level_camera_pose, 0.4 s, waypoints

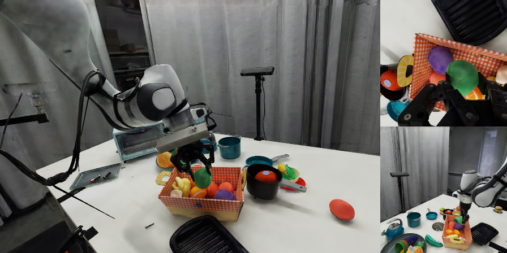R -15 324 481, 21 98 -5, -98 21 4, 49. Camera 471, -5 31 95, 99 15 0
R496581370521598495402521504049

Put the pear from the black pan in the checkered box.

R497594370525597493404525508009
